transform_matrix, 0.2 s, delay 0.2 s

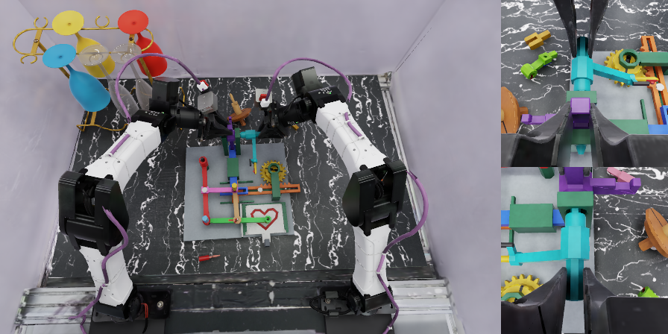R 461 -52 135, -2 85 -52, 100 1 -2, 16. L 459 39 163, 3 -97 -24, -100 -4 3, 16. Camera 73 -3 839, 37 -2 -93, -2 -100 1
right matrix: 0.011 1.000 -0.023 0.461 0.521 0.014 0.854 -0.052 0.854 -0.022 -0.521 0.135; gripper: 0.016
left matrix: 0.034 -0.999 0.030 0.459 -0.244 -0.037 -0.969 0.039 0.969 0.025 -0.245 0.163; gripper: 0.016

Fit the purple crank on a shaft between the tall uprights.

right matrix: -0.016 0.999 -0.038 0.462 0.501 0.041 0.865 -0.035 0.866 -0.005 -0.501 0.134; gripper: 0.000
left matrix: 0.033 -0.999 0.030 0.459 -0.244 -0.037 -0.969 0.039 0.969 0.025 -0.245 0.163; gripper: 0.000
